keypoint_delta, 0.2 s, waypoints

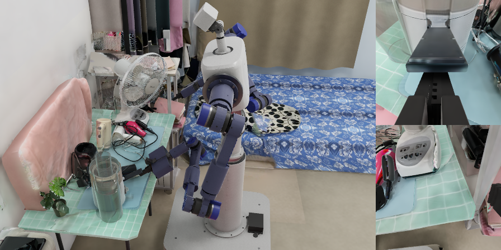R -69 1226 2095, -83 56 7, 24 23 94, 82. L -216 1250 1426, -84 50 -21, -24 0 97, 0. Base. Camera 1388, 0 56 83, 100 0 0

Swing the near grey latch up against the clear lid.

R500500500500500500500500500 L489486498500501501500501501 B500500500
